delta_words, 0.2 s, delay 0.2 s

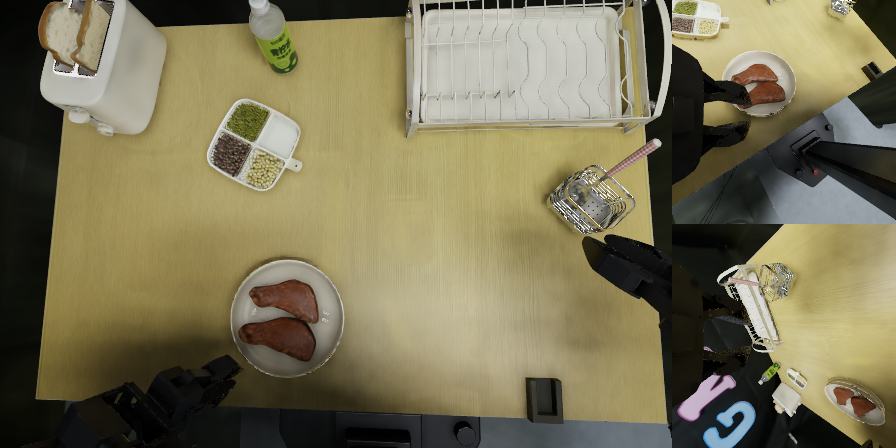R 289 585 43, -44 65 63, -86 -50 -9, 40. L -243 736 -168, 34 94 6, -49 24 -84, 28. Camera 854, -9 99 12, 100 9 0

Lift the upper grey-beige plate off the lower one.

R right 1 up 1 away 1 tipaway 0 open 1 L right 16 down 12 near 10 tipnear 3 ccw 8 tipright 7 close 1
